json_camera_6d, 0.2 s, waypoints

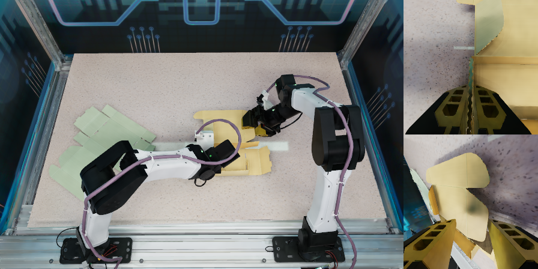R 163 -17 1058, -65 39 66, 76 35 54, 50. L 5 80 1019, -3 -8 100, 100 -2 3, 6. Camera 951, 0 -50 -86
{"right": {"position": [0.163, -0.017, 1.058], "rotation": [0.020, -0.854, 0.520, 0.763, 0.349, 0.544], "gripper": 0.050}, "left": {"position": [0.005, 0.080, 1.019], "rotation": [-0.013, -0.996, -0.084, 1.000, -0.015, 0.027], "gripper": 0.006}}

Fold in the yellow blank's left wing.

{"right": {"position": [0.150, -0.026, 1.047], "rotation": [0.019, -0.857, 0.514, 0.795, 0.325, 0.512], "gripper": 0.044}, "left": {"position": [0.005, 0.080, 1.019], "rotation": [-0.012, -0.996, -0.084, 1.000, -0.014, 0.027], "gripper": 0.004}}
